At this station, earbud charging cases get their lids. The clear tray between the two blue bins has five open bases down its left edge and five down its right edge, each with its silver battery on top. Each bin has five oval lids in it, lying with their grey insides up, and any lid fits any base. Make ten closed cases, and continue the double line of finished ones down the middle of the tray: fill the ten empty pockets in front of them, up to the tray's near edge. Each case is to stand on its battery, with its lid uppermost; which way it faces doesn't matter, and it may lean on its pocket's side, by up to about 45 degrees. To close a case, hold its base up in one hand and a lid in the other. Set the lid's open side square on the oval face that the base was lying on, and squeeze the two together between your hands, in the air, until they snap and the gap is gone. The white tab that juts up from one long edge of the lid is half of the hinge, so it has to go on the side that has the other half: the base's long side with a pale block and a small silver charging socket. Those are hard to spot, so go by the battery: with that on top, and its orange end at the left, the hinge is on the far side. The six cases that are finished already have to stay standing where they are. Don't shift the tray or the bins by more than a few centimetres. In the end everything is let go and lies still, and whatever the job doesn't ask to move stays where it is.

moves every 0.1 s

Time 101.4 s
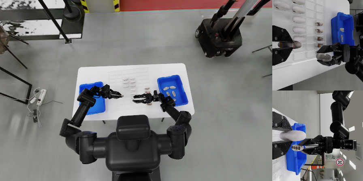C569 R492789343400500493493500600022e582747285 L466790350580559504505501400013e392742266

L520494482501499480490
L520495483501499481490
L511498490499499489490
L511498494499499490490
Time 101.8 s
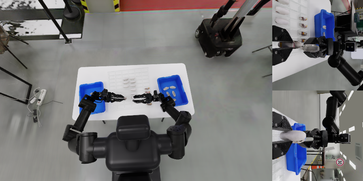C569 R492789343400500493493500600022e582747285 L473788344592540506506501400013e396747259

L514494495501499488490
L515498492500500489490
L508499497500500493490
L507498500500499493490
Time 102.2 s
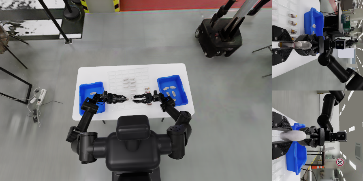C569 R492789343400500493493500600022e582747285 L478787342596527506506501400013e401750258

L508498500501499491490
L508499498501500491490
L506499499500500492490
L504499501500499494490
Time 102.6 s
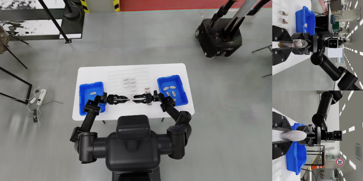C569 R492789343400500493493500600022e582747285 L482787341599515506506501400013e406753258

L504499502500499493490
L505498502501500490490
L506498503501499490490
L503498504500499494490
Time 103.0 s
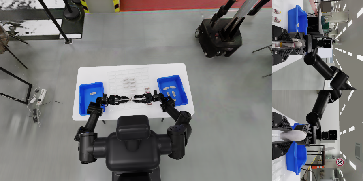C569 R492789343400500493493500600022e582747285 L484787341600503506506500400013e411756260

L499498503
L498497503
L499497503
L499498502
L499498502
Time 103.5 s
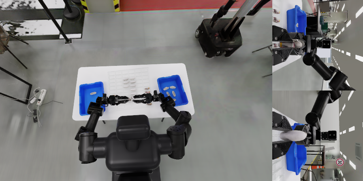C569 R492789343400500493493500600022e582747285 L484787341600502507507500400013e412756261

L499499502
hold
hold
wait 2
L504500500
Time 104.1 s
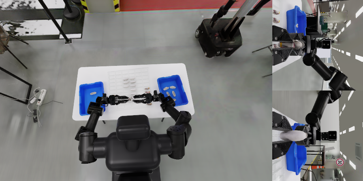C569 R492789343400500493493500600022e582747285 L484786342600502507507500400013e412756261

L508500501
L508500500
R498499499 L508500498
R495499497 L507500497
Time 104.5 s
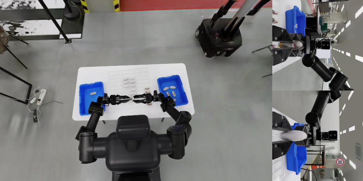C569 R492789343400500493493500600022e582747285 L486786342600502507507501400013e413756261

R493499495 L508500495
R492499494 L509500494
R494499495 L507500495
R493499495 L505500496
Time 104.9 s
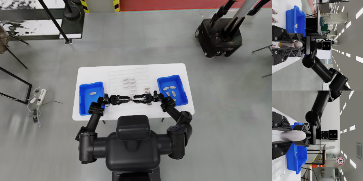C569 R491789343400501494494500600022e583746284 L487786342600502508508500400012e413756260

R493499495 L505500496
R493499495 L505500496
R493499495 L505500496
R493499495 L505499496
R493499495 L505499496
R493499496 L505500496
R493499496 L505500496
R493499496 L505500496
R493499496 L505500496
R493499496 L505500496
R493499496 L505500496
R494499496 L501500496500501501530
R496500496500499500490 L497500496500501501530
R500501497500499496490 L485501499499500505524
